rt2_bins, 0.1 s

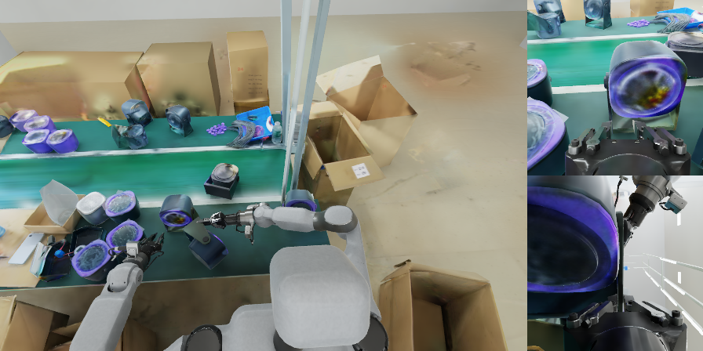R 487 322 178, 0 100 -6, 2 6 100, 7. L 462 503 135, 83 -3 -55, -5 -100 -2, 29. Camera -80 59 1137, 65 -3 -76, -5 -100 0

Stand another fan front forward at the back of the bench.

0 128 128 128 128 128 128 255 128 128 128 128 128 128 168
